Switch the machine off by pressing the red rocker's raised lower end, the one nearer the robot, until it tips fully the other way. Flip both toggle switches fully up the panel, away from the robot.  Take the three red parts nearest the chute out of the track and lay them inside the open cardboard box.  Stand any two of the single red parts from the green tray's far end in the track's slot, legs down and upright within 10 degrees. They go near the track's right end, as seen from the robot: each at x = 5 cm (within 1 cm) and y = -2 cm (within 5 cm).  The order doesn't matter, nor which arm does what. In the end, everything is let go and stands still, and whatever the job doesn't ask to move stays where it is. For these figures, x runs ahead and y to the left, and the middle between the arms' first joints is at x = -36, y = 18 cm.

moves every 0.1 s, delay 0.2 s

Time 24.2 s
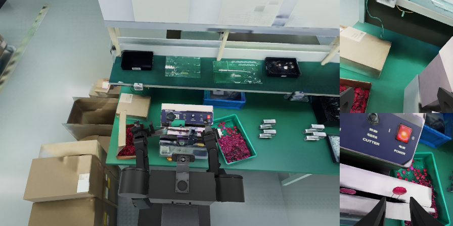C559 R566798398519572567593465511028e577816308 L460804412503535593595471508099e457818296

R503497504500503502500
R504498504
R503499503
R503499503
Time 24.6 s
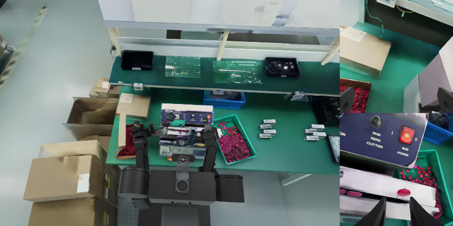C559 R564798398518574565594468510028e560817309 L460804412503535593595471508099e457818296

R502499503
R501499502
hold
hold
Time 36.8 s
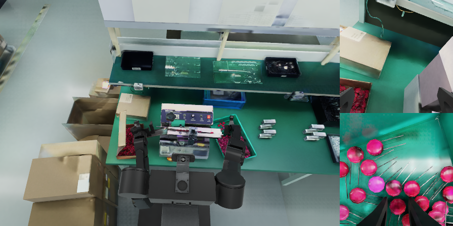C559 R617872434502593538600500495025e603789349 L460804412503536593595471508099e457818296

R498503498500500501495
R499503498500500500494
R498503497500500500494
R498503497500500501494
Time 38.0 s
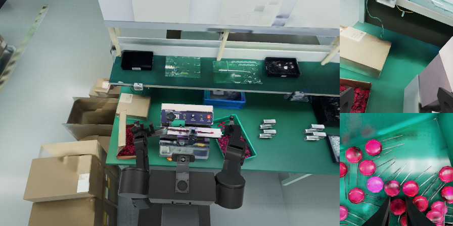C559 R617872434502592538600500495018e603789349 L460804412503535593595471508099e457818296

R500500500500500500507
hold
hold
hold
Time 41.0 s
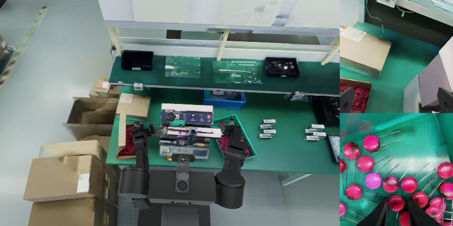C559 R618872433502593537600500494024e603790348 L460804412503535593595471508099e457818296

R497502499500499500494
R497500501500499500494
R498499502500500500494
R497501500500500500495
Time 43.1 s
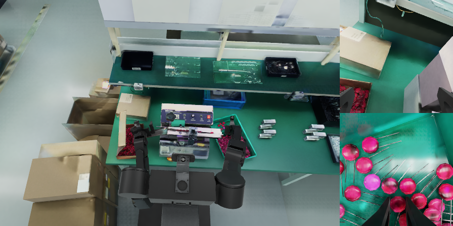C559 R618872433502593538600500494018e603790348 L460804412503535593595471508099e457818296

R504485510
R505470507
R505455505504500499500
R505444497511500497500
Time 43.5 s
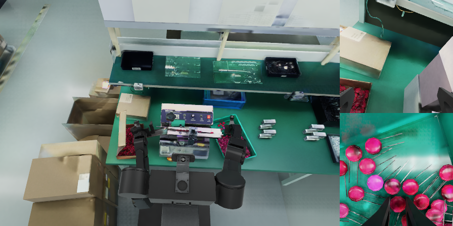C559 R617872433501593535600501495018e603788350 L460804412503535593595471508099e457818296

R503444482512500497500
R500438478517499496500
R498431478521499495500
R497428478525498494500
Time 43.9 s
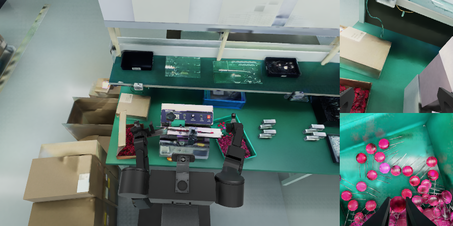C559 R616855429502592539600500496018e600801334 L460804412503535593595471508099e457818296

R495428478527498494500
R495433476525498494500
R494435477524498495500
R493436476525498494500
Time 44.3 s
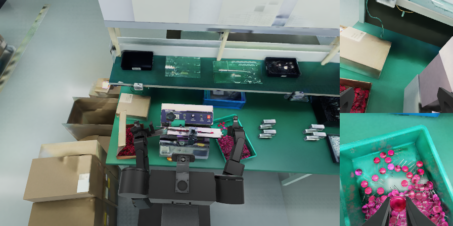C559 R613834419506578562600494498018e596811313 L460804412503535593595471508099e457818296

R491438475525498494500
R484442474526497494500
R480444475528497494500
R475453476528497493500
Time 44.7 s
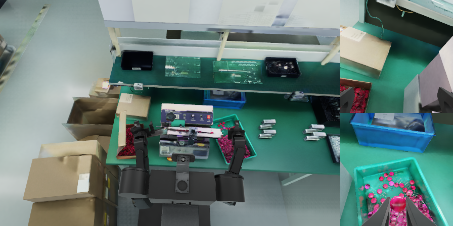C559 R608812411508553585599487498018e592814298 L460804412503535593595471508099e457818296

R472458478528497493500
R463470480525497494500
R456478482523497494500
R452493488515496498500
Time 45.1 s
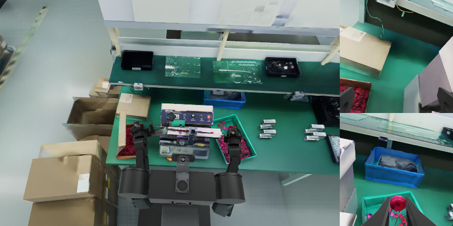C559 R598795404509514599597478495018e583816285 L460804412503535593595471508099e457818296

R457502492508497499500e483500486
R472502496504498499500e496499492
R479505498500497500500
R493501498
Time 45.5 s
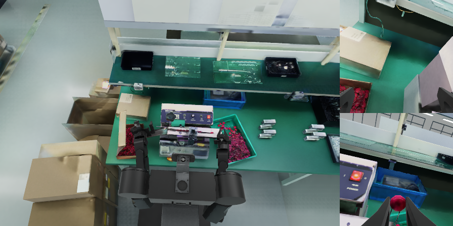C559 R582793401507494600596475492018e572817279 L460804412503535593595471508099e457818296

R496500498
R498499498
R498499498
R498499498
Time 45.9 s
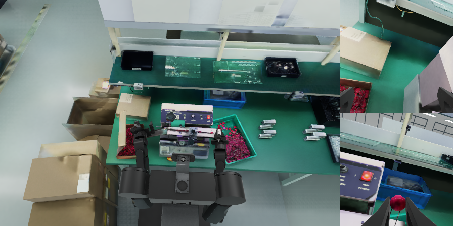C559 R579794401506494600597475493018e571817278 L460804412503535593595471508099e457818296

R498499498
R499499498
R500498499
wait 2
R499502499501499497500
R498506498502499493500
R499510499501500495500
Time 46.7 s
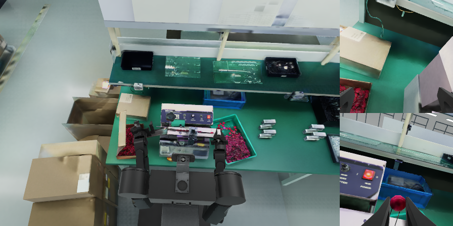C559 R579794400505494600596474493018e571817278 L460804412503535593595471508099e457818296

R500512500499500498500
R500511501e512498498
R500511500e513498498
R499514500497499499500
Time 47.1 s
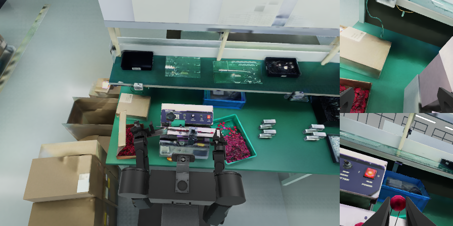C559 R578795400505491599595469492018e572816276 L460804412503535593595471508099e457818296

R501514500496500501500
R500509498491502502500
R500508496485505503500
R500501495484505504500
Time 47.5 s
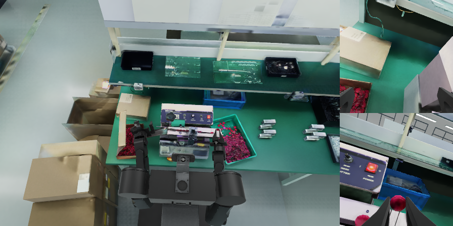C559 R578799400506494600595468493018e574816276 L460804412503535593595471508099e457818296

R499498495485505505500e501501506
R500493496487505503500e505501510
R497491497487503502500
R499492499489503501500
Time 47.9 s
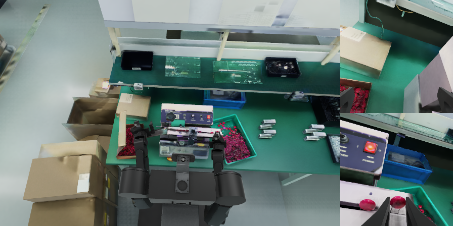C559 R578803398512518598596473493018e573816276 L460804412503535593595471508099e457818296

R499493500490503501500
R500495501492503501500
R500498502495503501500e506501512
R500501502e510500506
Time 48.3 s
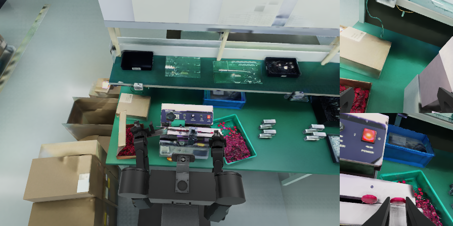C559 R578803396517538591596473494018e573817281 L460804412503535593595471508099e457818296

R498504502
R501503501
R501506500
R501508500
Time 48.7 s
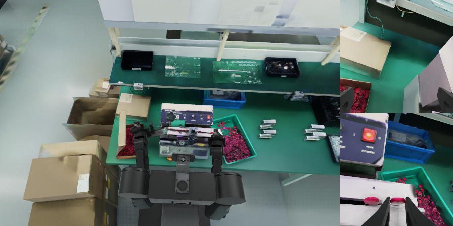C559 R578803396518542589596474493018e574817284 L460804412503535593595471508099e457818296

R501508500
R501506500e507499500
R501503500e507499501
R501503500
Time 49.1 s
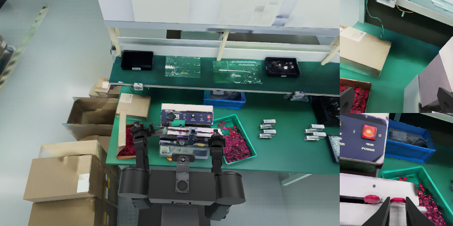C559 R578804396518542589596475492018e575817283 L460804412503535593595471508099e457818296

R501503500
R500503500
R501503500
hold
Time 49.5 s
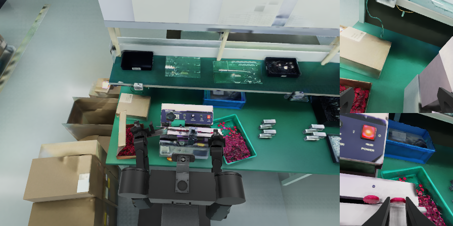C559 R578804397518542589596474492018e576817283 L460804412503535593595471508099e457818296

hold
hold
hold
hold
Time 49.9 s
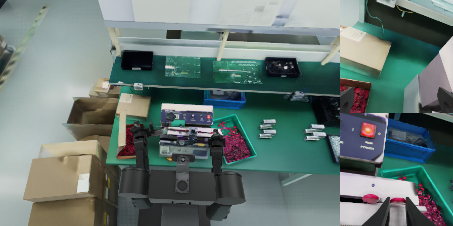C559 R578805397518543589596474493018e576817283 L460804412503535593595471508099e457818296

R500500500500499500514 L508496495498506506460
R500500500500499500512 L517492490496511513460
R501498498500500499507 L520484486496515519460
R499497496 L526482484495518520460
R498491492 L527481484495518521460
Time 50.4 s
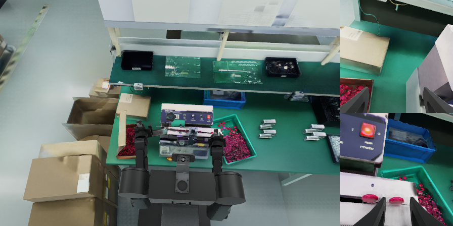C559 R578805397518543589596474493029e577817283 L463804410508541591598482500056e453818296

R498487487 L528479485496518521468
R501475485 L529477488497519520488e470492525
R505464486 L528475490497519520500e471490533
R506470482509499507500 L528478489497519520500
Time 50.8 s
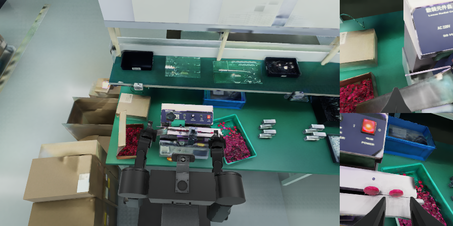C559 R578804394518545588596474493029e577817281 L473802403516554583597507477000e444816299

R504482478514498514500e508491463 L531480489497519519500
R506499471510499514500e505488452 L533482489496520519500
R506501473508498512500 L531482490497520520500
R507494483507500509500 L531482491497519520500
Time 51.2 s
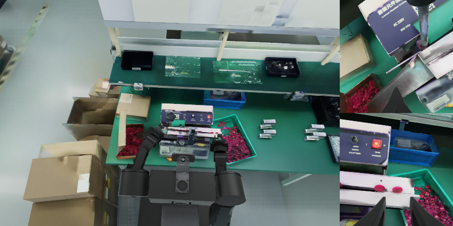C559 R576797386508537593599489496029e579815273 L485795396519568571579532447000e433809317

R507494490504501504500 L523486491497521526500e423337643
R504492497504500502500 L528491490494522528500e479323638
R504493498 L535495487491524531500e523337617
R504494499 L534497496492524536500e550354595
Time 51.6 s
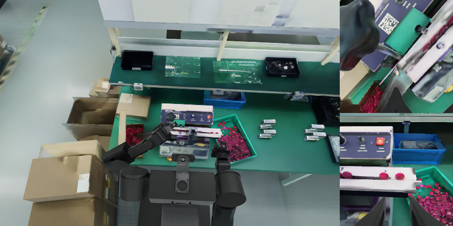C559 R576798380502531595600501498029e579811261 L496789395521573565561542433000e415786347

R504493499 L536494509495523535500e568381570
R504493499 L545495529499519526500e572424543
R504493500 L544505536497513518500
R502495500 L523517547497504512500
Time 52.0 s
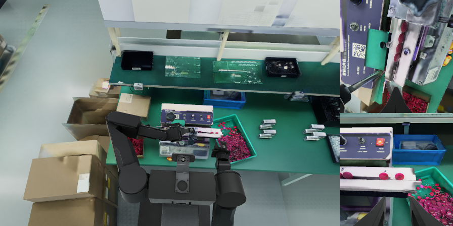C559 R577798380502530595600501498029e580811261 L515785391510586550511549413000e433735383

R501497500 L511516560501498504500e524481505
R501497500 L499515556501495502500e515482503
L495512551503496504500
L500511530
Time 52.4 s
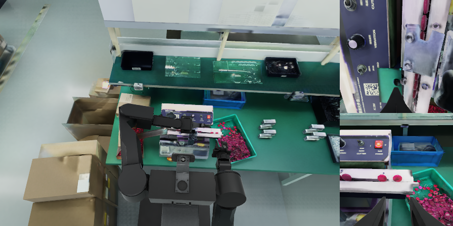C559 R578797379503529596600501497029e580811261 L526792406505589545496545411000e449727388

L500510519
L499505509
L500503505e505495501
L501502501e504495501
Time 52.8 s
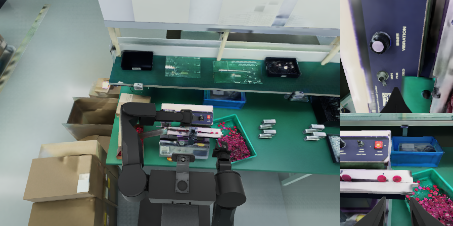C559 R578796379503529596600501497029e580811261 L526795417502588547497547412000e451724388

hold
L501497503
L501497503
L501498502
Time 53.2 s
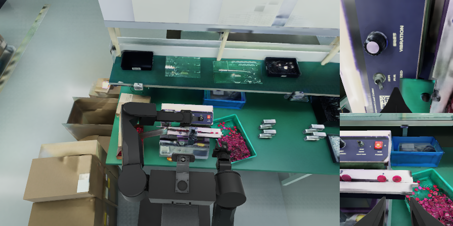C559 R578796379503529596600501497029e580811261 L526796417501589546496546411000e452724388

hold
hold
hold
L499506502
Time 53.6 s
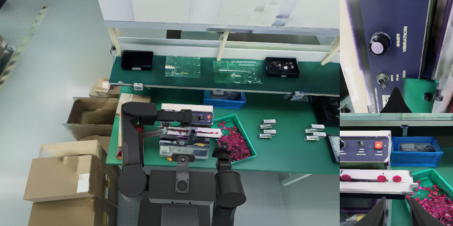C559 R578796379503529596600501497029e580811261 L526796418501588547496547412000e452724388

L497512505
L497513505
L497510504
L499506504
L500502506
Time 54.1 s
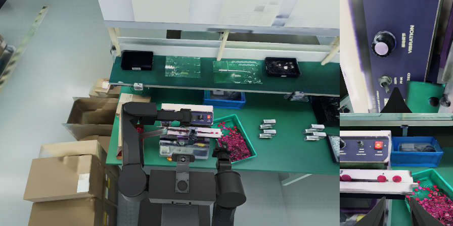C559 R578796379503529596600501497029e580811261 L525797420501588547498547412000e453724388

L500496510
L500492514e504490500
L499490517e503489500
L498486521
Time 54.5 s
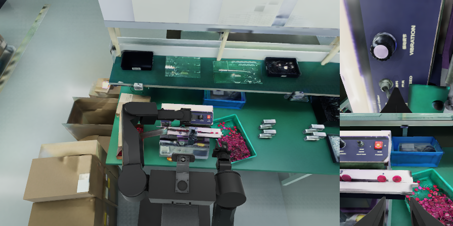C559 R578796379503529596600501497029e580811261 L526798421501589546495546411000e453724388

L497490517
L496492515502497499500
L496492513502497499500
L495491512502497499500
